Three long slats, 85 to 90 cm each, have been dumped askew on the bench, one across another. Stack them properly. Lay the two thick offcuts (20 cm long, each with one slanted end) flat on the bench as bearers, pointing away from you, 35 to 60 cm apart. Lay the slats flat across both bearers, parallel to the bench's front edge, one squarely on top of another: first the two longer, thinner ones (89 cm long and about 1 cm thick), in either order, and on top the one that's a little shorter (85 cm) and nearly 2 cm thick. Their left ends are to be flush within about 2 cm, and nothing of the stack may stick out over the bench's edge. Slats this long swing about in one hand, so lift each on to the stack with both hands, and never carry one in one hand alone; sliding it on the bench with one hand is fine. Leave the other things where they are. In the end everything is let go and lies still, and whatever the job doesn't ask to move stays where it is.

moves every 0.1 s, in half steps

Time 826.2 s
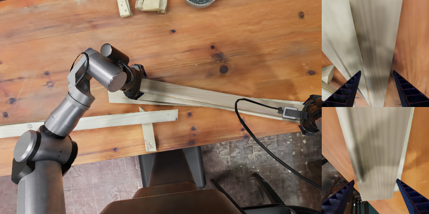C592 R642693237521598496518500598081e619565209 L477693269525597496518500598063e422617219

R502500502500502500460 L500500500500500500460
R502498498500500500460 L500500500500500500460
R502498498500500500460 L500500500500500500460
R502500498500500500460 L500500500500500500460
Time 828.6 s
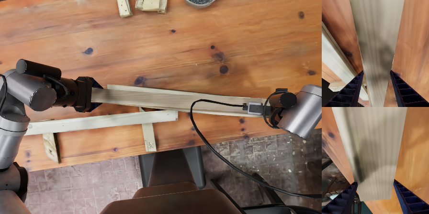C592 R602679245522598498506500600073e617564214 L435679256526597498506500600057e391607197

R438498502500494500490 L435500470502494502490
R441498500500494500490 L437500469
R441498498500494500490 L437498469500494500490
R442498496500494498490e489534524 L440498465
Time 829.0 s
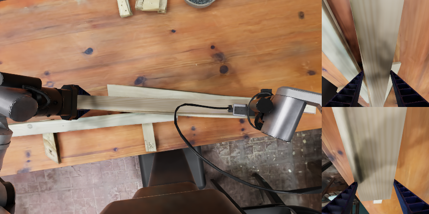C592 R590679245522598499503500600073e615569220 L422679250526597499503500600057e386604188

R442498494500494498490e489536524 L440500463500494500490e481488451
R443498490500494500490 L441500461e484488450
R445498489 L441500459500494500490
R445498491502494500490 L441498459502494502490
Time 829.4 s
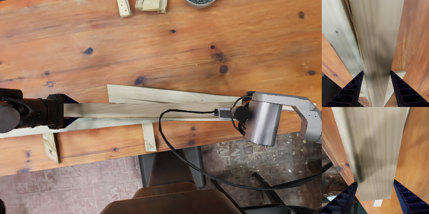C592 R578679242522598500499500600073e611576226 L410679242526597500499500600057e382600178

R446498487502494500490 L444500456500494502490
R446496485500494500490 L444500456
R446496485500494500490 L444500454500494500490
R446498485500494500490 L444500452500494500490
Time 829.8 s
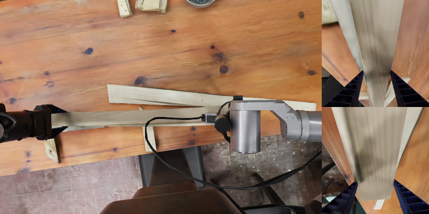C592 R567678239522598501496500600073e605583232 L400679232526597501496500600057e379594169

R449498481500494500490 L446500452500494502490
R449498479 L446500452
R449498477502494500490 L449500451500494500490
R449498477502494500490 L449500449500494500490
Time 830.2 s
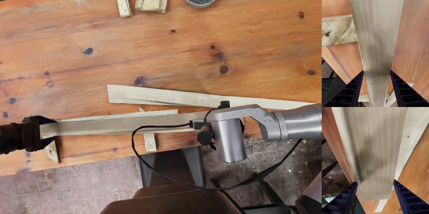C592 R557678234522598502493500600073e597589238 L389679222526597502493500600057e378589161

R451498478500494500490 L450500447500494502490
R451498478500494500490 L450500447500494502490e506492462
R452500476500494500490e438510534 L450502447498494500490e507500465
R452502474e431504537 L452504447
